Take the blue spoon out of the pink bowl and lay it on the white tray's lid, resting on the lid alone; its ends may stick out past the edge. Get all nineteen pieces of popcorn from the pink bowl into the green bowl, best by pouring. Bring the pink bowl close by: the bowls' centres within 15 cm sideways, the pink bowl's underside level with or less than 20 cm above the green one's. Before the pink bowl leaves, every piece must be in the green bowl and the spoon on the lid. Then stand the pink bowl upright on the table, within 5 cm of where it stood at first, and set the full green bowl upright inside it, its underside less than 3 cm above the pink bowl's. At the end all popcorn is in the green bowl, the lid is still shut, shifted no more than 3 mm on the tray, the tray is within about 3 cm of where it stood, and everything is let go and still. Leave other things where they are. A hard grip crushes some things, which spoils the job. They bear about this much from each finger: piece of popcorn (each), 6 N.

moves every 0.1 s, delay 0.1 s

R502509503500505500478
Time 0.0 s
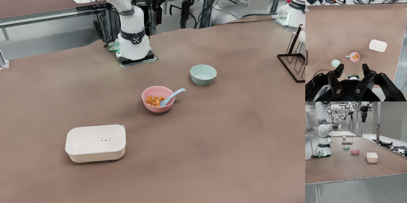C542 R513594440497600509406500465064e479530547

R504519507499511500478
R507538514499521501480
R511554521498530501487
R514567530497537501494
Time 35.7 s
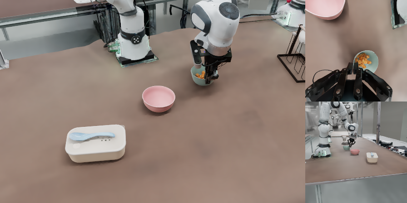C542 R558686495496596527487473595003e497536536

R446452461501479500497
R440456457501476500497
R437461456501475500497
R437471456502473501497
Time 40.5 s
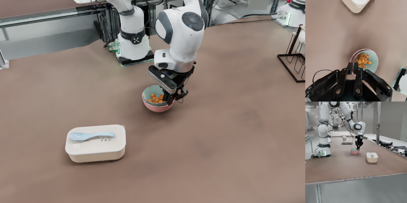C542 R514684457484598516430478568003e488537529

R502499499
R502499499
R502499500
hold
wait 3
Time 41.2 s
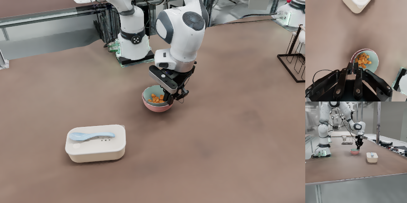C542 R514683457484598515430478568003e488537529

R500499501500500500521
R500499501500500500521
R500497501500500500520
R500494501500500500514
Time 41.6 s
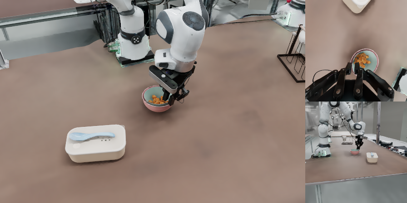C542 R515683457484598515430478568013e488537529

R500482501500500500540
R499469501500500500540
R498451503501500500540
R497437505501500500534
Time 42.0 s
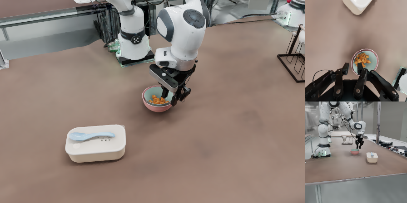C542 R515680456485598515430479568032e488536531

R497439506501500500528
R497446507500500501522
R497465508500499501516
R497482508501499501509
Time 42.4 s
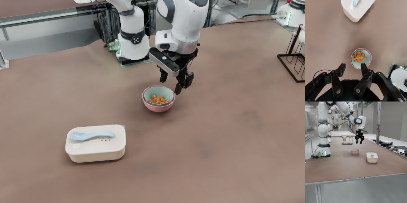C542 R515664455485598514430479568058e485532539

R496493507
R496498507
R496499506
R496499506
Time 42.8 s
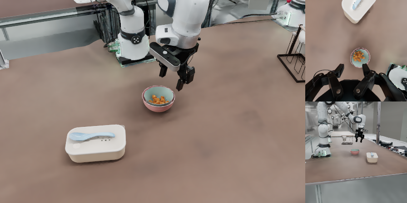C542 R515661456485598514430479568064e484532541

R497499505
R497499503
R498498502
R498498501
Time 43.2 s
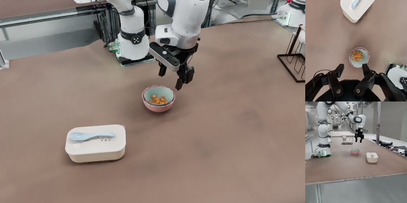C542 R515661457484597516430478567064e484532541

R499498501
hold
hold
hold
hold
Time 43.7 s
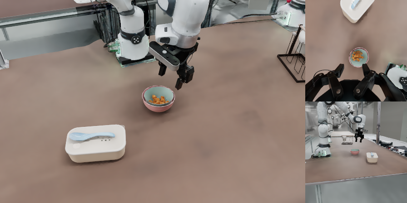C542 R515661457484598516430478567064e484531541

hold
hold
hold
hold
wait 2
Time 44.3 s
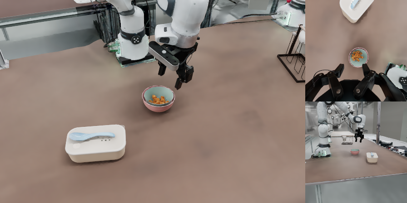C542 R514661457484597516430478568064e484531542

hold
hold
hold
hold
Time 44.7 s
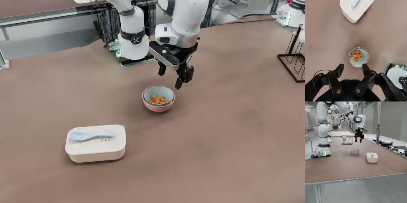C542 R515661457484597516430478567064e483531542

hold
hold
hold
hold
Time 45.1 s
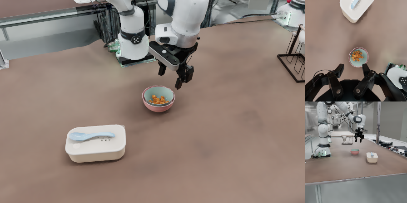C542 R515661457484597516430478567064e483531542

hold
hold
hold
hold
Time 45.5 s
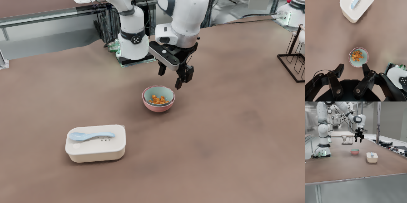C542 R515661457484597516430478567064e483531542

done
